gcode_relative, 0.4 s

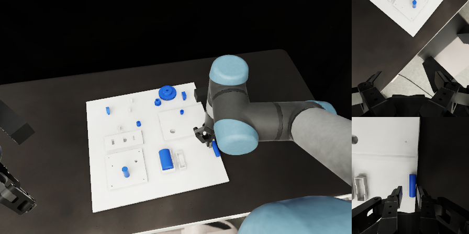R 527 -156 63, 0 -1 -100, 17 -99 1, 26. L 334 248 309, 3 1 -100, -68 -73 -2, 85. Camera 144 -13 756, 57 -4 -82, -9 -100 -1

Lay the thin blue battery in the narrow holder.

T1 G91 G1 X-0.4 Y0.7 Z0.7
